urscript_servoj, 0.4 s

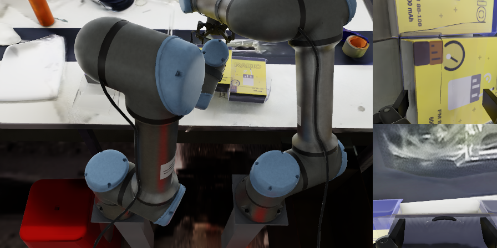R joints -69 -122 -87 -75 97 25, 600 -91 75, -26 3 -97, -9 -100 0, 87. L joints -114 -101 -133 -8 99 -108, 443 -78 94, 49 -4 -87, 87 -8 49, 88. Camera -330 9 997, 53 0 -85, 1 -100 0
servoj([-1.1963, -2.1310, -1.5108, -1.3024, 1.6914, 0.4362]) # right
rq_move(0) # right
servoj([-1.9930, -1.7710, -2.3192, -0.1397, 1.7308, -1.8795]) # left
rq_move(0) # left

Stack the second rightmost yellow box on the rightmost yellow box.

servoj([-1.1957, -2.1125, -1.4919, -1.3429, 1.6929, 0.4356]) # right
servoj([-1.9924, -1.7241, -2.3018, -0.1901, 1.7324, -1.8802]) # left
